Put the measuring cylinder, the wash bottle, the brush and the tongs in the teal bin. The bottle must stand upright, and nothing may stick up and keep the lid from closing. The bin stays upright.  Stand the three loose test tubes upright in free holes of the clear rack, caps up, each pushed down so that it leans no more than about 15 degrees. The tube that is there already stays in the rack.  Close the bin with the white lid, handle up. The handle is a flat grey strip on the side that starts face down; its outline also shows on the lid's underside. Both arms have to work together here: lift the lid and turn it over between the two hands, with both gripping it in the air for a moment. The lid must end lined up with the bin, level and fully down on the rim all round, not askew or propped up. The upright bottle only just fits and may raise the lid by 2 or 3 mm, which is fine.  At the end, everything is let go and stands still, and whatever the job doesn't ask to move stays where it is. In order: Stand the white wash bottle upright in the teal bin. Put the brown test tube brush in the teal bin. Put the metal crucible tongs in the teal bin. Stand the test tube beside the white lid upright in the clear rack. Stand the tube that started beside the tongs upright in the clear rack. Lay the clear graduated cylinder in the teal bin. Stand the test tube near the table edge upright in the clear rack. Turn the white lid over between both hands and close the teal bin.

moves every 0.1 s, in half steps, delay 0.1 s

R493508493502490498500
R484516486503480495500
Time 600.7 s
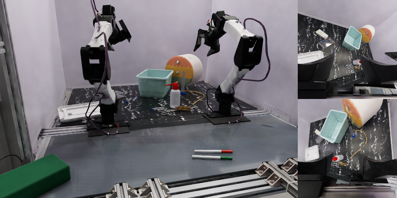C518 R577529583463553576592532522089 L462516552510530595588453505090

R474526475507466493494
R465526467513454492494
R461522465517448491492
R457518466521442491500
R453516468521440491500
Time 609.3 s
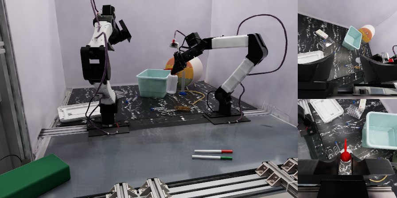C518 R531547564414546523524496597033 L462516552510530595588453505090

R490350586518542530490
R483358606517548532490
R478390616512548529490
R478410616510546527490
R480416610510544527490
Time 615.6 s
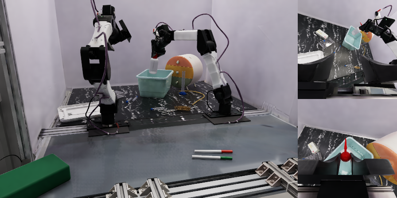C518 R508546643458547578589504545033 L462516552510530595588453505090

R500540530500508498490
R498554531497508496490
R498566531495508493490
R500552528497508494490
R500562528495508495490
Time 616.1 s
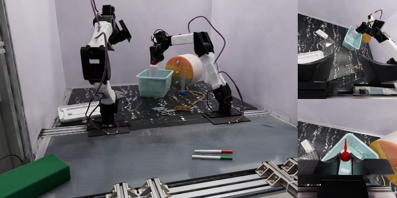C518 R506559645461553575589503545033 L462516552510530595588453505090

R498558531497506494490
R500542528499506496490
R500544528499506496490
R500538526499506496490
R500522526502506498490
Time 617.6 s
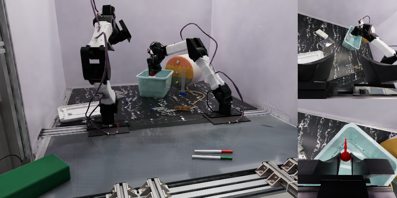C518 R504575649464559572590501544033 L462516552510530595588453505090

R508512515500506498490
R508514515499506496490
R508512515499506496490
R508512515499506496490
R508512515499506496490
R510512513499506496490
R510514513499506496490
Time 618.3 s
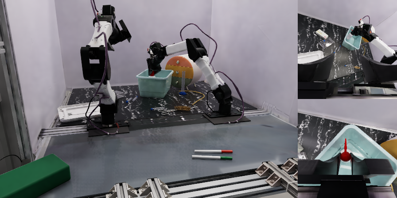C518 R503575650464559572590501544033 L462516552510530595588453505090

R510514513499506496490
R510512513499506496490
R510514513499506496490
R510514513499506496490
R510512513499506496490
R510512513499506496490
R510514513499506496490
R510512513499506496490
R510512513499506496490
R510514513499506496490
R510514513499506496490
R510514513499506496490
R510512513499506496490
R510514513499506496490
R510512513499506496490
R512512510499506496490
R512512510499506496490
R512512510499506496490
R512514510499506496490
R512514510499506496490
R512512510499506496490
R511512508499504496490
R511512508499504496490
R511512508499504496490 L516512498497508507500
R511512508499504496490 L532524495496518513500
R511512508499504496514 L553542492493528521492
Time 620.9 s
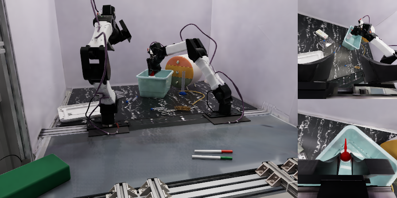C518 R503575650464558573590501544033 L465517552516531594589455500089

R511512508499504496507 L561558491490534528492
R511510506499504496526 L563562489491536534489
R507500503500502498517 L561560489493536535495
R506500497499502496514 L559562491493536537492
R501500494 L560564495493536537495
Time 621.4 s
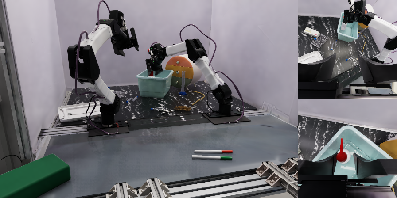C518 R505577652466558574591501541058 L478527549533539586593469479077

R502470486502498500500 L558564498493536537495
R507442481505498503500 L560562497495536537500
R510414474509498505500 L552552499499534533495
R514386468513498508500 L546544499502530528500
R519358463516498512500 L541536502503526524500
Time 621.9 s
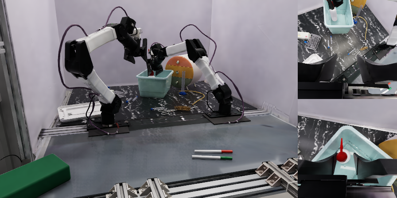C518 R506577652467559574591500541058 L490539547544553573589486457068

R514360468518498512500 L527522502504518516500
R506376475516498512500 L515510504505510509500
R508378473516496512500 L517510504505512509500
R510378468516496512500 L529518502504518514500
R513356464518496514500 L542530498503526518500
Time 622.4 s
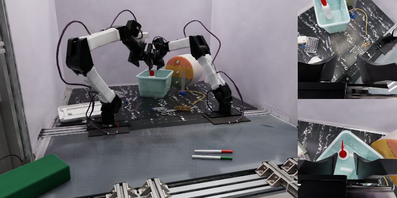C518 R508564650465554577591501540058 L496543546548557567584494446068

R513362466518496514500 L532526499502520514500
R510378468516496512500 L518518501503512510500
R510378468516496512500 L520518501503514510492
R513374466516496512500 L530516498505522509492
R517352461520496513500 L542528496504528514494
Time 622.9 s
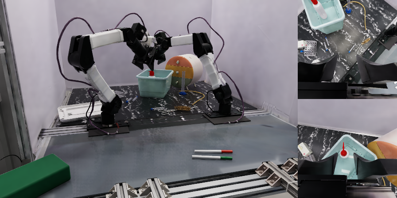C518 R509555648464550579591503541058 L501548546550561562578501437061

R513352464520496515500 L534526497502522512500
R510362468520496515500 L524516497501516508500
R506384473518496514500 L514504498502510502500
R521386463516496512500 L524510497503516506500
R535374450518494512500 L539522492501526510500
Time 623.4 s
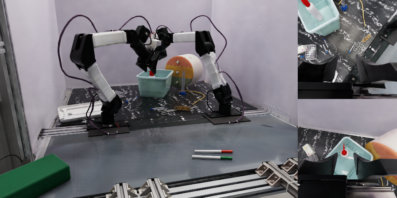C518 R510546646462546581591504541058 L504551546550564558572506431060

R546360441518494512500 L549532491500532514500
R541372446518494512500 L539524492499524510493
R548402441513490508500 L539524492501524510493
R559446431506488501500 L541522492503528510495
R570472423502486498500 L551530491504532512500
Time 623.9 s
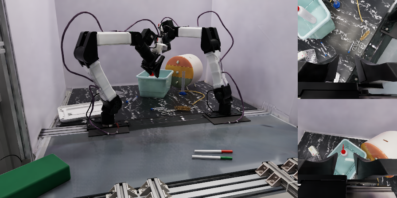C518 R519535640462542583591504540058 L510556545552569551562511422054

R552458438506486501500 L541526492501526510500
R549442436509484505500 L543526490501526510500
R549440432509482507500 L545528489503528510500
R562456422507480503500 L555532490504534512500
R547454435509484505500 L545524491501528508500
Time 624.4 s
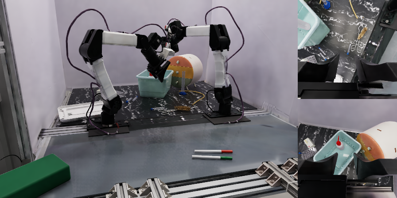C518 R532537632461546580591503542058 L517563544553574542547516413054

R545454433508482503500 L547526491501528508500
R546460429507482503500 L551522491503528508500
R559474421502480500500 L565526489505534507500
R547472433504484499500 L553518492505528505500
R547470431504482501500 L558514494505528503500
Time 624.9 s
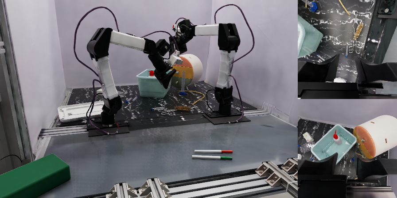C518 R544535624460547579590502544058 L525572541551580533530519407054

R546478427504480499500 L562508495506528501500
R561492418500480498500 L576516493507534503500
R549486430502484500500 L562510493504528501500
R542480429502482500500 L562516493504528501500
R536484430502480500500 L560514495504526501500
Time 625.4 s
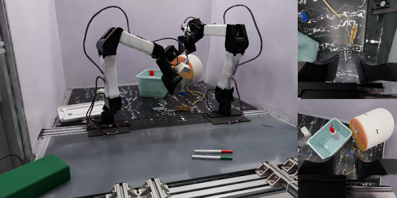C518 R556534616458548577588502547058 L533579540549583526513522403054

R542494429500480498500 L566516495504528501500
R541496431500482498500 L562518493504526501500
R520490441502482500500 L546508493502520500500
R509492448502482502500 L538502497503516495500
R505494453502484502500 L536500499501512494500
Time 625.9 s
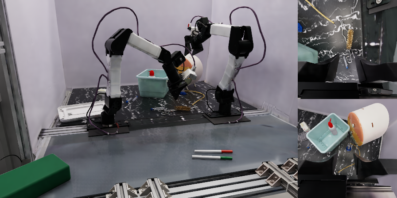C518 R564534610457549576587501549058 L539585540548585522502524403054

R508496454502484502500 L534502499501510494500
R506490457504486501500 L532506495499508494500
R504488457504486501500 L530504496499508494500
R502488459504486501500 L528502496499508494500
R502490459504486501500 L525506494499508496500
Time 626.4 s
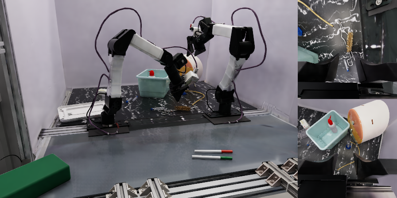C518 R567535607457550575587501550058 L542588540549584521499525403054

R502492461502486502500 L523508495499508496500
R497492464504486501500 L521504493499506496500
R491490467505486503500 L517498493499506496500
R488490469505486503500 L513496492497504496500
R488488471505488503500 L511498492
